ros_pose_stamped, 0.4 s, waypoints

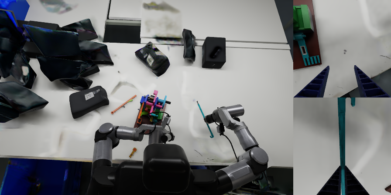R 404 -376 71, 4 11 -99, -37 92 9, 9. L 282 -97 125, 28 -34 -90, -33 -91 24, 56. Camera 55 48 1298, 38 0 -93, 4 -100 2
right_pose: {position: {x: 0.4041, y: -0.3762, z: 0.0708}, orientation: {x: -0.188, y: 0.980, z: 0.050, w: 0.031}}
right_gripper: {position: 0.0094}
left_pose: {position: {x: 0.2823, y: -0.0968, z: 0.1249}, orientation: {x: 0.964, y: -0.145, z: 0.166, w: 0.151}}
left_gripper: {position: 0.0559}

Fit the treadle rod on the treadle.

right_pose: {position: {x: 0.4118, y: -0.3288, z: 0.1214}, orientation: {x: 0.006, y: 0.990, z: 0.137, w: 0.030}}
right_gripper: {position: 0.0000}
left_pose: {position: {x: 0.2799, y: -0.1239, z: 0.2446}, orientation: {x: 0.953, y: -0.044, z: 0.099, w: 0.283}}
left_gripper: {position: 0.0380}
